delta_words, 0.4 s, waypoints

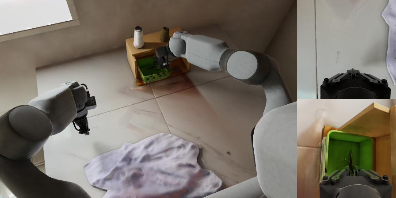R 29 908 816, -34 87 36, -33 -47 82, 13. L -266 919 429, 0 100 0, 33 1 -94, 2. Camera 961, 0 83 56, 100 0 0

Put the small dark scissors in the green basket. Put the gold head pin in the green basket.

R right 1 up 5 near 2 tipaway 0 open 10 L right 21 up 8 away 26 tipaway 3 ccw 5 tipright 3 close 2
